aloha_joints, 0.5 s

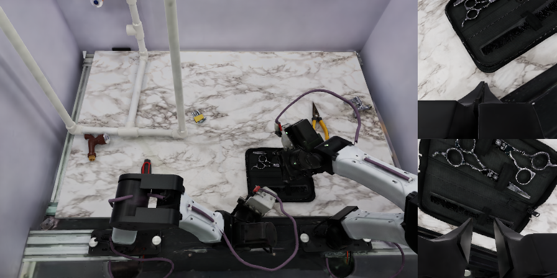R joints 31 68 37 -37 2 8, 188 -186 62, 33 18 -93, 40 -91 -3, 33. L joints -94 106 45 7 -55 -38, 103 -58 31, 79 -40 -47, -52 -84 -15, 0. Camera -193 82 942, 50 -2 -86, -2 -100 1
[-1.641, 1.844, 0.785, 0.122, -0.953, -0.666, 0.00, 0.547, 1.188, 0.648, -0.643, 0.033, 0.132, 0.38]

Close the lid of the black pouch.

[-1.647, 1.804, 0.827, 0.180, -0.988, -0.701, 0.00, 0.629, 1.136, 0.605, -0.716, 0.186, 0.480, 0.38]
